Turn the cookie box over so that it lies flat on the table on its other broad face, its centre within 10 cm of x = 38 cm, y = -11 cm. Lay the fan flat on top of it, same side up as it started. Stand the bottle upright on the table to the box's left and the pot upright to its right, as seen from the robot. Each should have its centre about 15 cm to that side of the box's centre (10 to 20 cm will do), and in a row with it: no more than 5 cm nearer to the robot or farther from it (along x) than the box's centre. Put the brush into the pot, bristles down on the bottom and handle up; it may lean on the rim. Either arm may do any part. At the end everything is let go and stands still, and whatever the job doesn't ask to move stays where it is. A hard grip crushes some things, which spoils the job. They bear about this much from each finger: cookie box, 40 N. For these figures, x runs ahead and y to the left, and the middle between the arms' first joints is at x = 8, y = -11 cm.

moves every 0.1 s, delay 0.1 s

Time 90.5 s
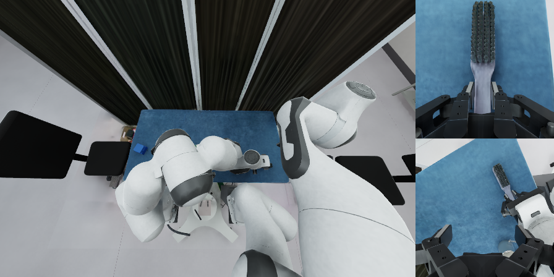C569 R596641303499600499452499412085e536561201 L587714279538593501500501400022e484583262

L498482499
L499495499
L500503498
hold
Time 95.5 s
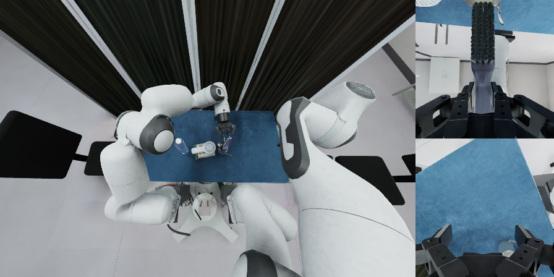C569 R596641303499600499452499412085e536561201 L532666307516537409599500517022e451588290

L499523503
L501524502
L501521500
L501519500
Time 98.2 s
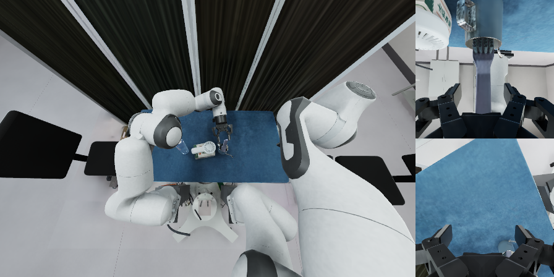C569 R596641303499600499452499412085e536561201 L530682316517538409598500518058e454599296

L495478530
L488473516506501501500
L480467505513500503500
L465459497520500504500
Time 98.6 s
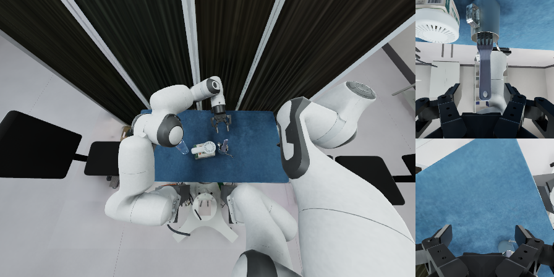C569 R596641303499600499452499412085e536561201 L525670327516546413598500518058e452596293

L456460496522500504500
L453468498520500504500
L457473499519500503500
L469481499513500502500
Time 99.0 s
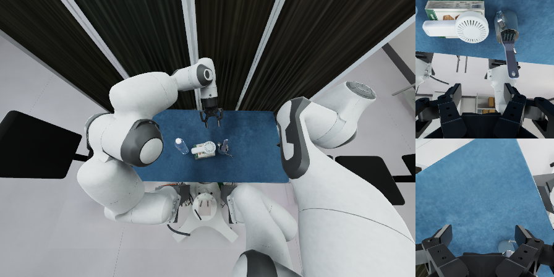C569 R596641303499600499452499412085e536561201 L507654327512571431598500518058e445572276

L477487498508500501500
L491497499
L498501501
hold
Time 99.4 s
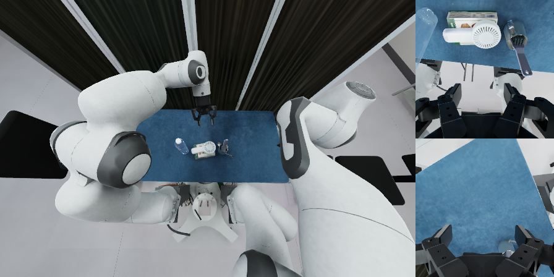C569 R596641303499600499452499412085e536561201 L501650327512576436598500518058e443566267

hold
hold
hold
hold
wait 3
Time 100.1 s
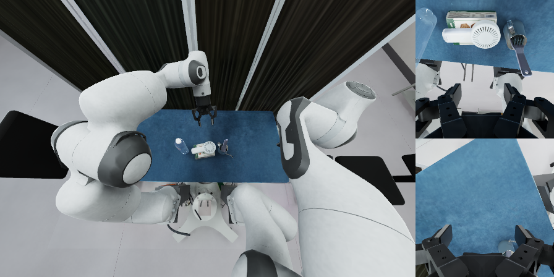C569 R596641303499600499452499412085e536561201 L501650327512576436598500517058e443566267

hold
hold
hold
hold
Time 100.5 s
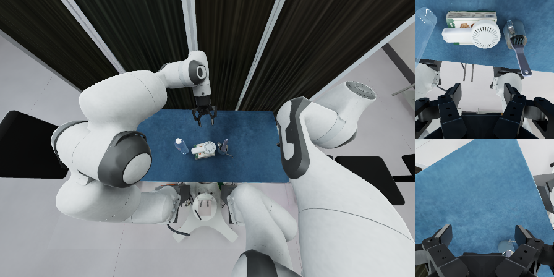C569 R596641303499600499452499412085e536561201 L501650327512576436598500518058e443566267

hold
hold
hold
hold
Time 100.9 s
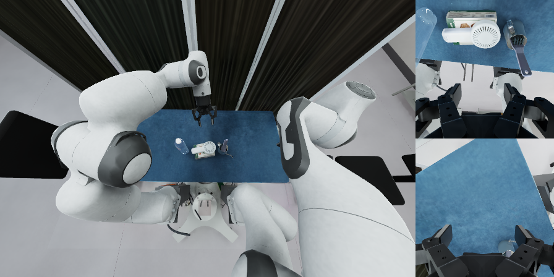C569 R596641303499600499452499412085e536561201 L501650327512576436598500518058e443566267

done
